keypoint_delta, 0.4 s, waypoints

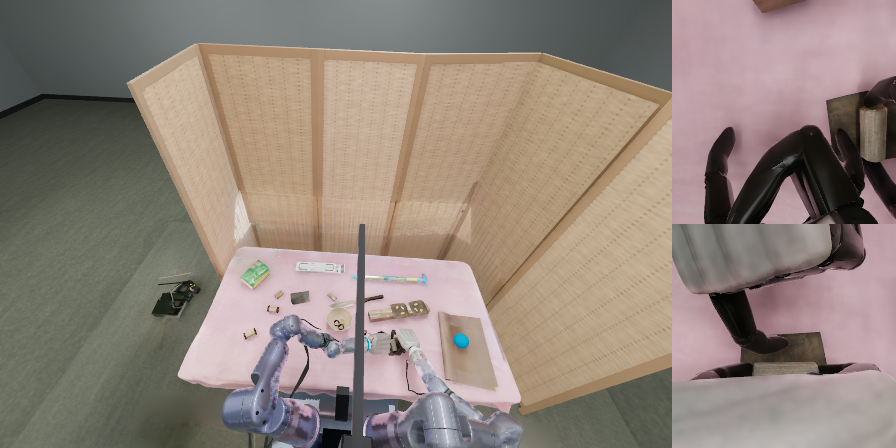R 284 1218 426, -53 85 -2, -6 -1 100, 49, tips -11 90 121, -24 131 139, -28 80 91, -40 81 72, -56 80 65. L 202 1216 429, -10 100 1, 99 10 -6, 97, tips 38 69 132, 49 153 131, 42 81 77, 52 80 59, 66 80 48. Camera 1233, 1 72 70, 100 -2 0

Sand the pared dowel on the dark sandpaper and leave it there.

R524500504499501519501501481t500500500m500500500 L500500500506500499495499500i500500500m500500500
